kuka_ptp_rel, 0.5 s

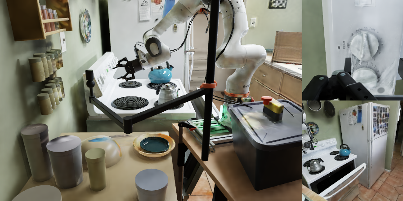R joints -2 23 51 -123 135 153 103, 415 550 212, 24 90 -36, -10 -35 -93, 63. Camera -999 714 559, 90 -24 -35, -26 -97 0

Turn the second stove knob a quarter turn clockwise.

PTP_REL {A1 -1.59, A2 -2.97, A3 0.57, A4 -2.68, A5 0.03, A6 -1.90, A7 1.17}
GRIP(70.3)
